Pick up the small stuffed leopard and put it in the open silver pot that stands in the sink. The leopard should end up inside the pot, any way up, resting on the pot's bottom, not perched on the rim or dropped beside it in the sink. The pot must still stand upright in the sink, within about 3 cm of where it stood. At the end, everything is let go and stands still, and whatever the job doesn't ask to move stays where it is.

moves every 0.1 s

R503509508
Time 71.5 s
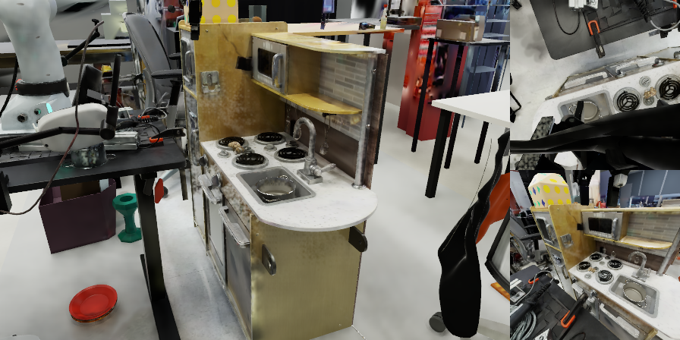C524 R461526547491600503490496599085e353421539

R506518516500502499500
R509528526500503498500
R511534533500504498500
R512537535500505498500
R513537536501506497500
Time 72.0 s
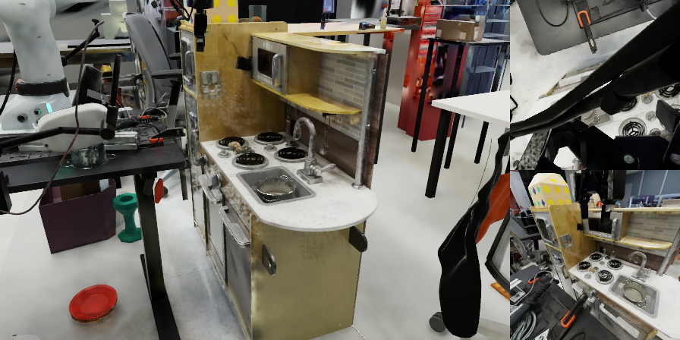C524 R464536556493600503492497600085e359422541

R513537535501507497500
R513536535501507497500
R510527527501506497500
R510527527501506497500
R511528528501507497500
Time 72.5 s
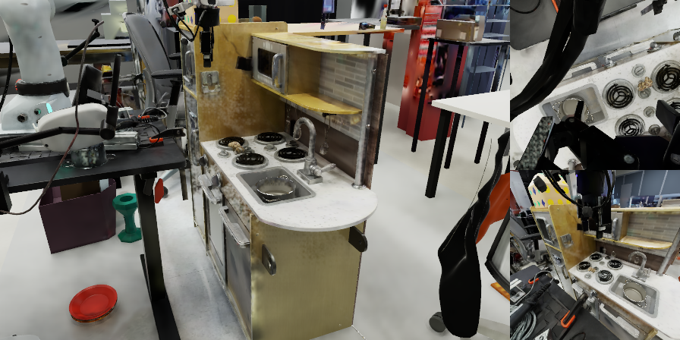C524 R468548566497600503497497600085e368423545

R512532532501507497500
R509527527501506497500
R509529528500506497500
R511530529501507497500
R512533532501508497500
